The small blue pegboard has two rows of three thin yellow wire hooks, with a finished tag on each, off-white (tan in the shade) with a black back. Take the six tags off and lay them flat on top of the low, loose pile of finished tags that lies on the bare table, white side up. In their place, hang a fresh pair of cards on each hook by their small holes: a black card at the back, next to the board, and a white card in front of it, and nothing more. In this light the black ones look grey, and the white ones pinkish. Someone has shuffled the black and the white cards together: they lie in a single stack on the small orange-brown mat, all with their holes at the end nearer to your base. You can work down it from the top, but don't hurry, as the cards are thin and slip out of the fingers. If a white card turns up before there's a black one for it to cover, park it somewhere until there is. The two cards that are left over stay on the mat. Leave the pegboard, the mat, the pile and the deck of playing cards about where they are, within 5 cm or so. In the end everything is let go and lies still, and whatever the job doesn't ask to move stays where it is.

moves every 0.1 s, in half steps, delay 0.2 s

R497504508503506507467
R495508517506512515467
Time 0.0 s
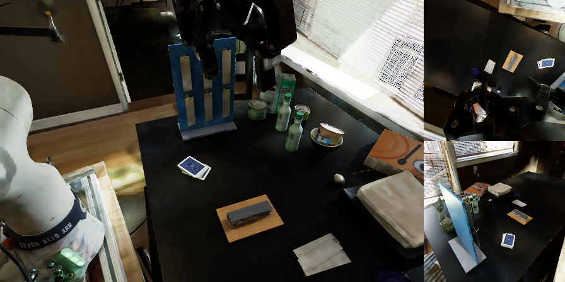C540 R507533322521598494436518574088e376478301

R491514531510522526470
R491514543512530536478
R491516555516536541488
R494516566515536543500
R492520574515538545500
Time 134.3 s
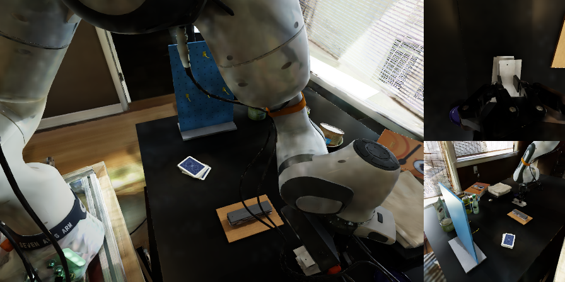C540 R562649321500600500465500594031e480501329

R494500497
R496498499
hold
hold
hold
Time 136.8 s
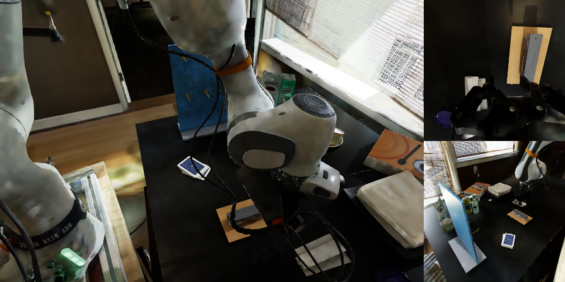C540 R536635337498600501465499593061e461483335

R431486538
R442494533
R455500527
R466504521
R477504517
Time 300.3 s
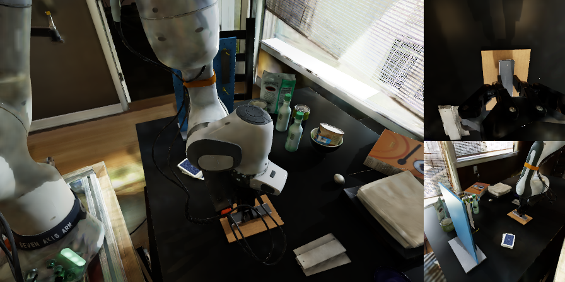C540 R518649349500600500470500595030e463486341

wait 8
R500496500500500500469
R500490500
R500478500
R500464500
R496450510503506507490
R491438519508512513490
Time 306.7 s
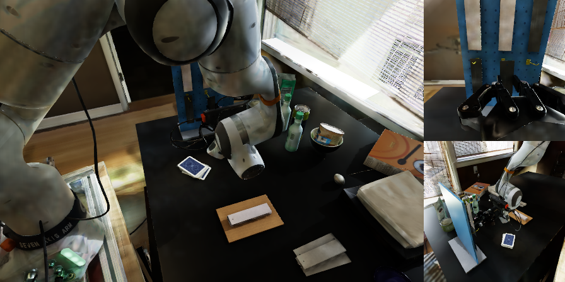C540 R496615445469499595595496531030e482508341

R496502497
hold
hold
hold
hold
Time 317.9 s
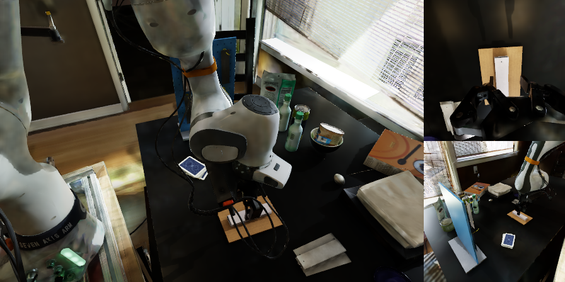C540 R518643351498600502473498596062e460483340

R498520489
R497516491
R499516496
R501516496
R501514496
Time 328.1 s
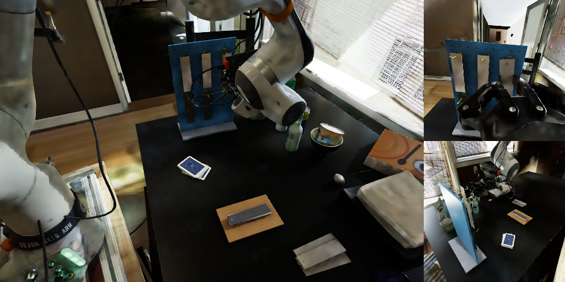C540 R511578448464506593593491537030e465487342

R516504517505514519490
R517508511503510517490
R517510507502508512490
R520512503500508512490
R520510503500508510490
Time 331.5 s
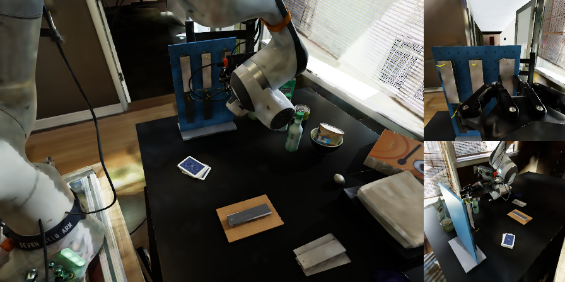C540 R512578453470500595595500530030e467489343

R503502509
R503500507
R503500505
R501500504
hold
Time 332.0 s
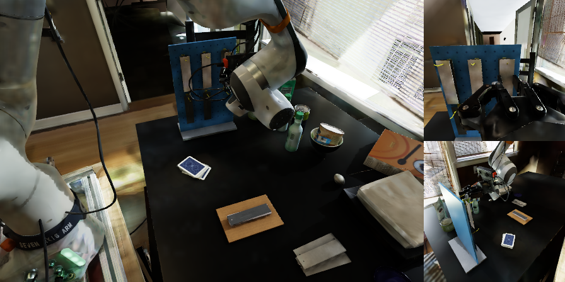C540 R512579454470500595595500530030e467490343

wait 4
R504504503
R505506507500504498490
R502506512
R499504518
R497502522
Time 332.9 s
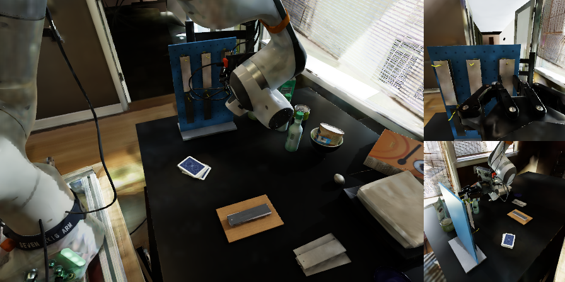C540 R512579455471500596596500529030e467490344

R494500523500500498490
R493498521
R493498519
R494500511
R497500506
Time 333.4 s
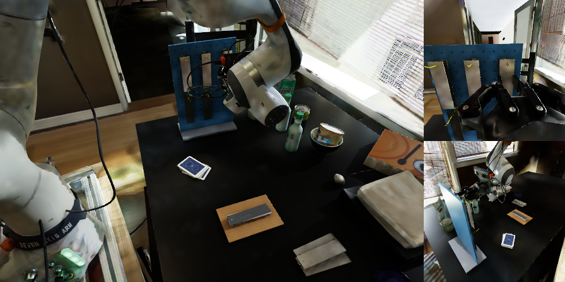C540 R511579459471500596596500529030e467490345

hold
hold
R500498502502498498514
R500498502502498498512
R500500500502498498512
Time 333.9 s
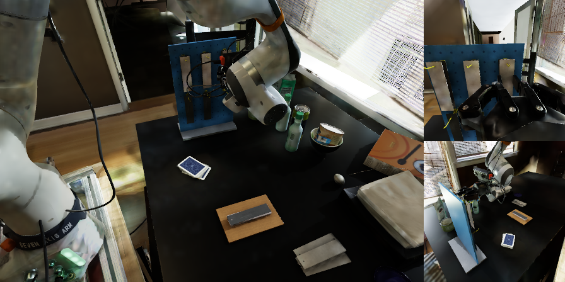C540 R511579460471500596596500529030e467491346

R498500498500498500506
R499500496
R499500496
R499498496
R499500496
R496500497
R496500497
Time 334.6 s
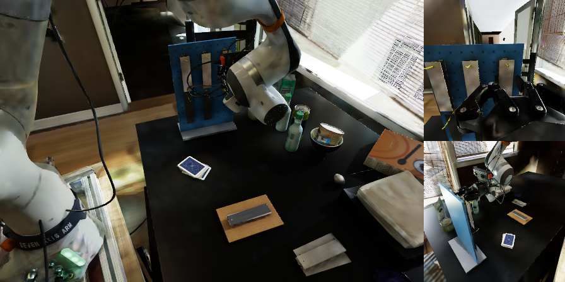C540 R511579460471500596596500529042e467491346

R496500497
R500500490500500500520
R505498481500500500520
R510498461500500500517
R512498447502500500508
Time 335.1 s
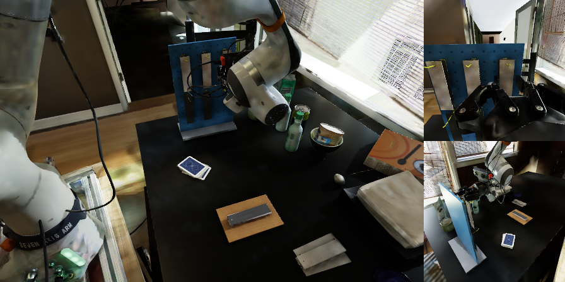C540 R511580460470500595595500530049e467491345

R511500431499494494500
R509506420494488487500
R506514414489482478500
R504514413485476469500
R504516412483472465500
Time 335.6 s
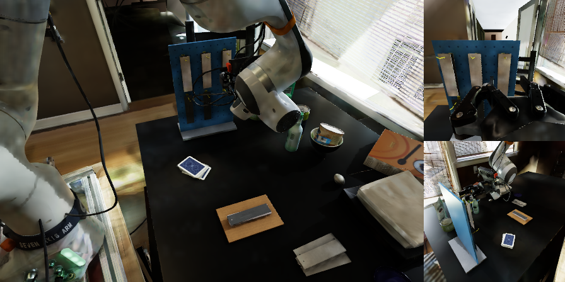C540 R514582450467504594594497533061e469491342

R504516412482470463500
R502520411484470463500
R500524411484470463500
R497516433490478472500
R497518433490480474500
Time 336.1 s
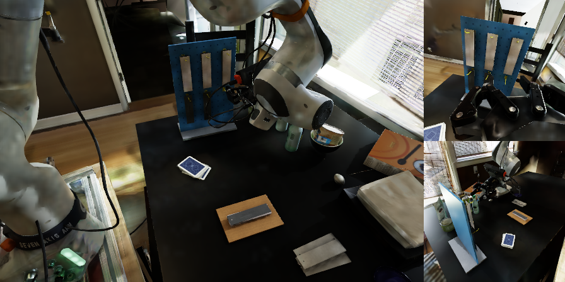C540 R516588433454524585584482551061e468490339

R495522428488478472500
R496518439490480476500
R498520433490480474500
R499526427489478470500
R498522437490480474500
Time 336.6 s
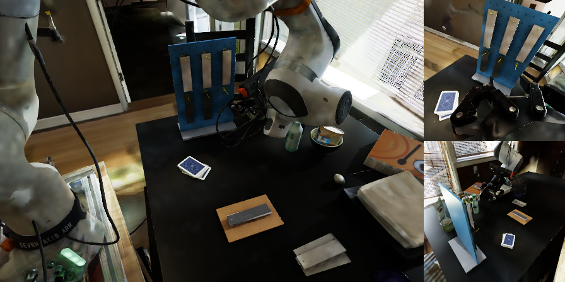C540 R517595420447539576572474564061e468489337

R498526433488480472500
R499532429487478470500
R498528437486482472500
R495530432486480472500
R492534426487478470500
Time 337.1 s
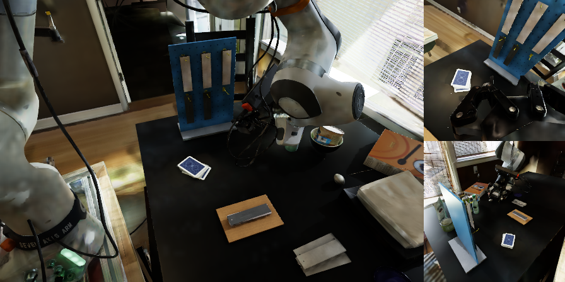C540 R518601406445553565558468575061e467488336

R488528435488482472500
R487532431486480472500
R485534427487478470500
R486528435488480472500
R486530433487480470500
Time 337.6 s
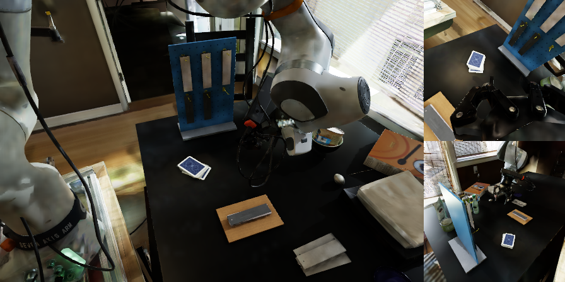C540 R519609394447567553542467584061e466486336

R485534427485478467500
R484528437488480472500
R482530432488478472500
R485534427487476470500
R485526439488480474500
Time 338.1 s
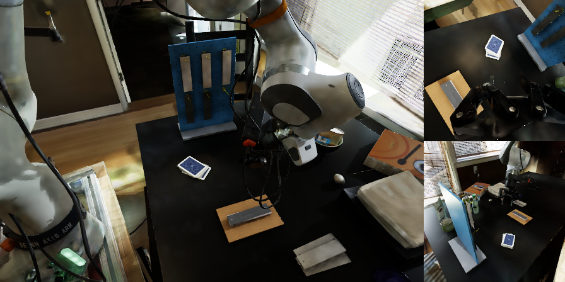C540 R519618381454579540525469592061e463484336

R484530437486478472500
R485534431485476467500
R485524443488480474500
R481528440488478472500
R484532435485474469500
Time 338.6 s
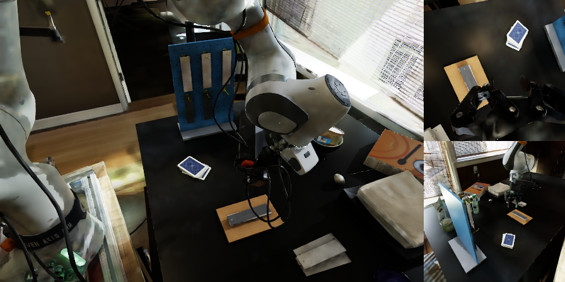C540 R520626369464590526507475596061e461482336

R485540429483470465500
R483542428482468463500
R482542434482468461500
R483540441480468460500
R482526459486476472500
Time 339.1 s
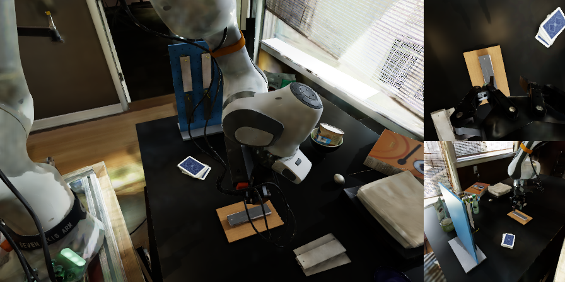C540 R521636358480597512487485598061e459482337

R483526467489480478500
R491526470491482482500
R495526471490486484500
R494528477491490491500
R493526483495494495500
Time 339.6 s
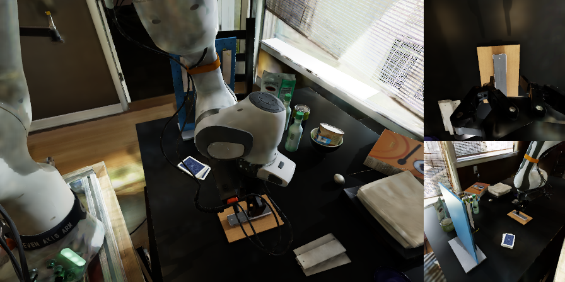C540 R520642352496600503472496596061e460483339

R494522487496496497500
R496520489
R499514492
R499514494
R501516496
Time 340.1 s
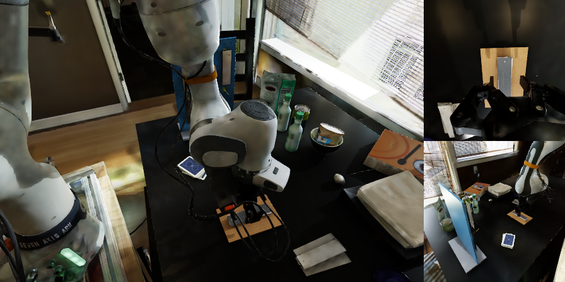C540 R519647350499600500470499595061e462485341

R503514496
R503510496
R503504494
R503502494
R503500494
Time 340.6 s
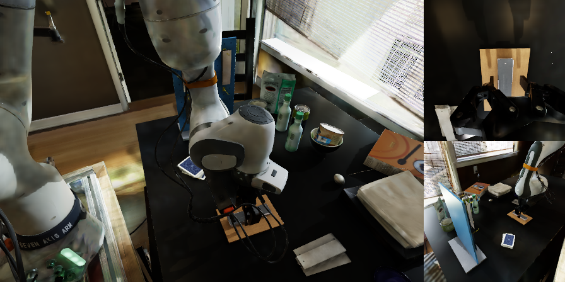C540 R518650350499600499469500595061e464487342

R503500496
R500500498
hold
hold
hold
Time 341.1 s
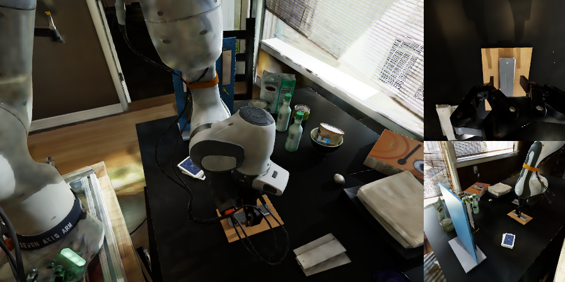C540 R519650349499600500469500595061e464487342

R494500499500496500474
R490500498500494500474
R490498496500494500477
R490498496500496500486
R492498497500498500495
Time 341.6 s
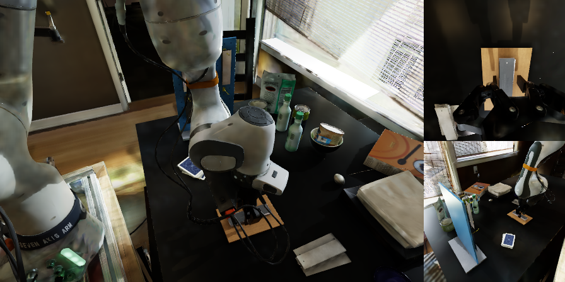C540 R519650349499600500467500594045e465487342

R492498497
R492498497
R492498497
R494496497
R496496497
R498496500
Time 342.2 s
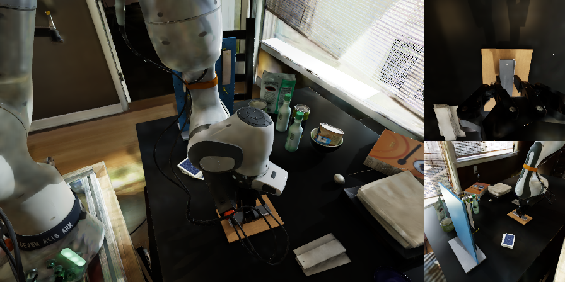C540 R518650349499600500466500594036e465487342

R500496500
R500494500
R500494500
R500496500
R500496500
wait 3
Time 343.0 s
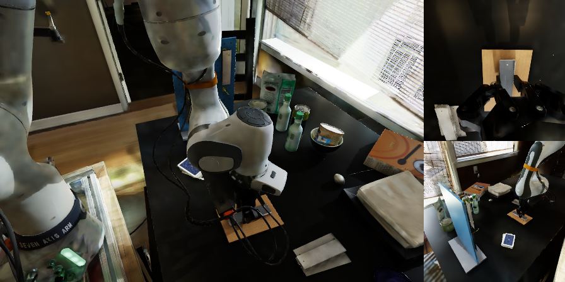C540 R518650349500600500466500594036e464487342

hold
R498498500
R498500500
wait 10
R500500500500502500490
R500500500500502500490
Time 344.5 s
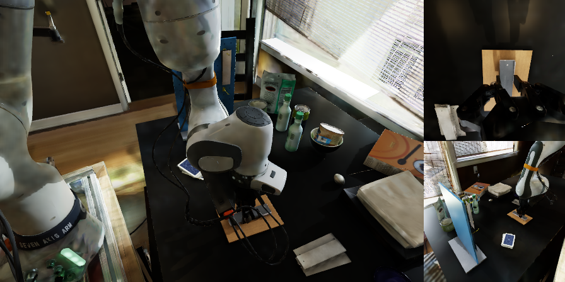C540 R518650349500600500466500594036e464487341

R500500500500502500493
R500500500500502500495
R500500500500502500495
R500500500500502500495
hold
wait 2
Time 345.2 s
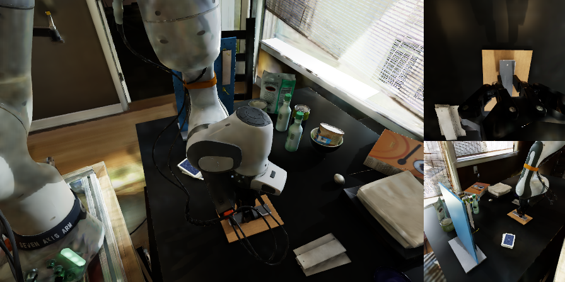C540 R518650349500600500466500594030e464487341

hold
hold
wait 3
R500496500500500500469
R500490500
R500478500
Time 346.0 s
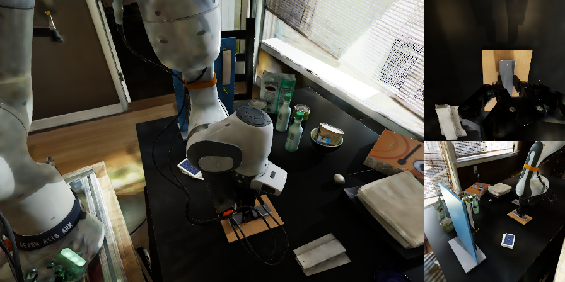C540 R518650349500600500467500594030e464486341

R500466500
R499456508503504507490
R497448520506510513490
R497446534511518522490
R503446547514524528490
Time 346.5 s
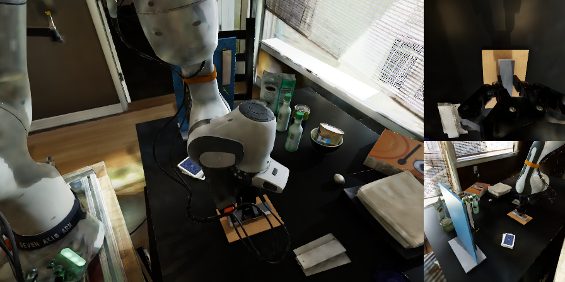C540 R517646349497600501468498595030e461484340

R507450560517528533490
R509456568521530536490
R510462580521532536490
R510468589521532536490
R511474597521534536490
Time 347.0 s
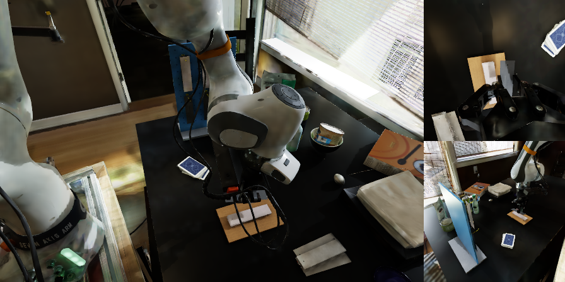C540 R515635358478597512485485598030e457480337

R512482603520534538490
R514490605520532538490
R515496608520532538490
R517506582516524529490
R517506584514524528490
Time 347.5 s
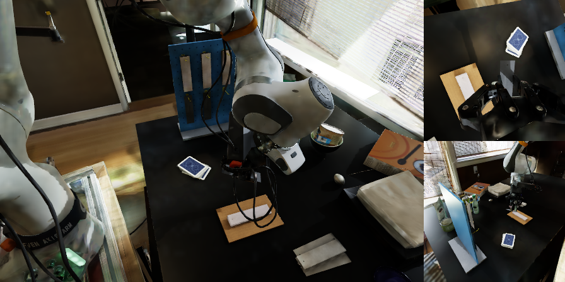C540 R513627374460587530510472595030e459482337

R516504590515526531490
R516504577514522525490
R517504584514524527490
R516504592516526529490
R516506579514522525490
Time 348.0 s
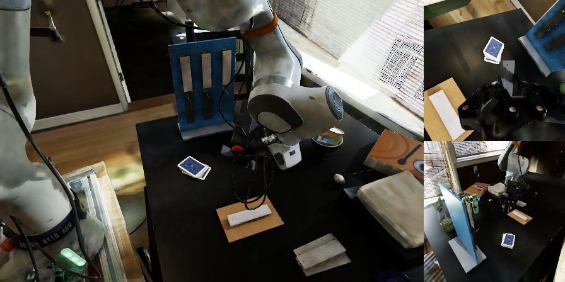C540 R513624388451576543528467590030e465487338

R517506586516524527490
R516504594515526531490
R516506579514524527490
R517506586514524528490
R516506594515528531490
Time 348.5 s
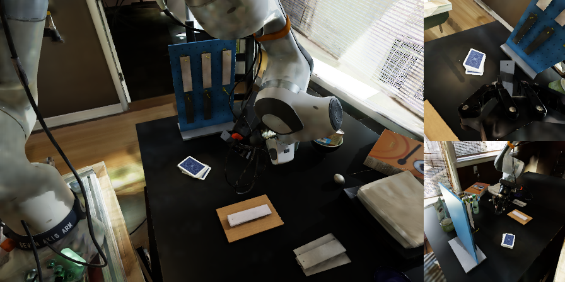C540 R512621402446563556545466582030e470491339

R516506579514524527490
R515508583516526529490
R516506590517528533490
R517508574514524527490
R516508579514524528490
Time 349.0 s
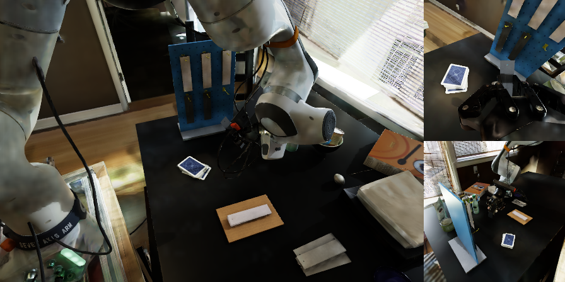C540 R512618416445549568561468572030e474496340

R516506588517528533490
R515504596518532539490
R515506598520534542490
R515512569515526531490
R516512563515526531490
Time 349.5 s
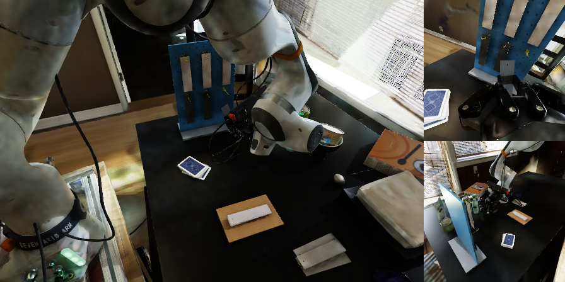C540 R512616431449531580577475559030e478502341

R519510558513526530490
R520510554512524528490
R518512550512524526490
R517512545512524526490
R516514539510522524490
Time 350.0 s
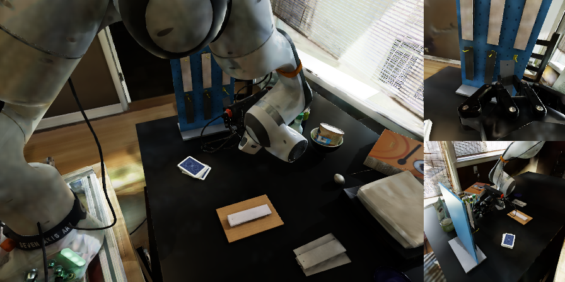C540 R512614442456516588587485546030e482507342

R515516533510520524490
R514516525507516517490
R513516522505514517490
R513516522505514517490
R512516524505516517490
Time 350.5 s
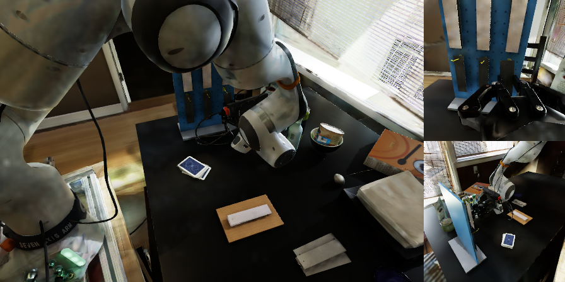C540 R512614447463506593592492537030e484511342

R512516524505516517490
R512518516504512513490
R511520510502510511490
R511520506501508508490
R511520506501508506490
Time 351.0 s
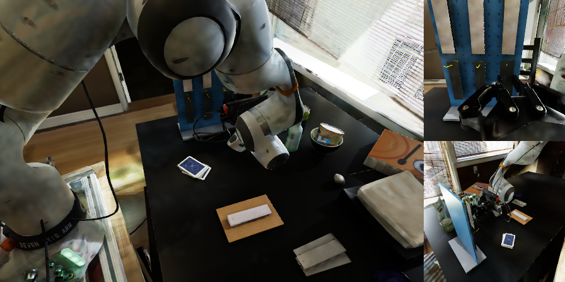C540 R512613450467501594594497533030e485513342

R509518506501506506490
R509518506501506506490
R507518505499506506490
R507514505
R508510503
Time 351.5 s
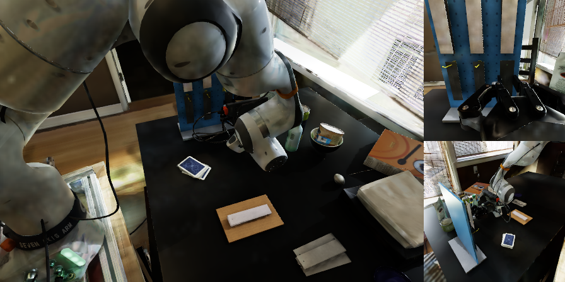C540 R513614450469500595595499531030e485514341

R506504503
R504502503
hold
hold
hold
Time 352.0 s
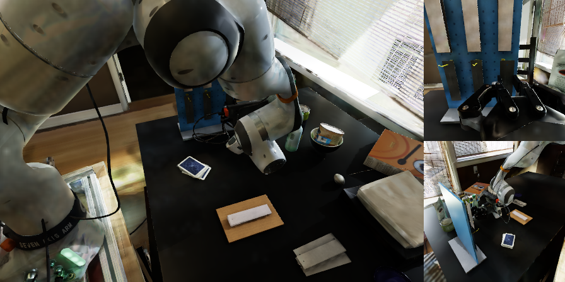C540 R514615451471499596596500529030e486515341

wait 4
R498498500
R498498502
R495498503
R495498505
R495498505
R497498506
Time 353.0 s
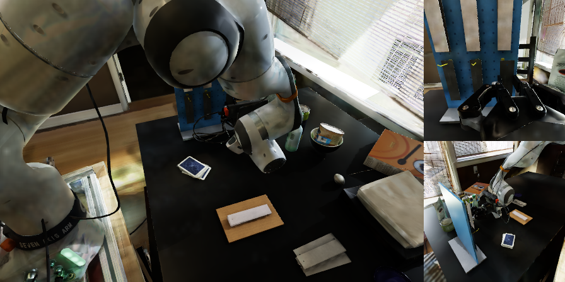C540 R514615451471500596596500529030e486515341

R497500506
R497500506
R497500506
R497500508
R497502508
R497502508
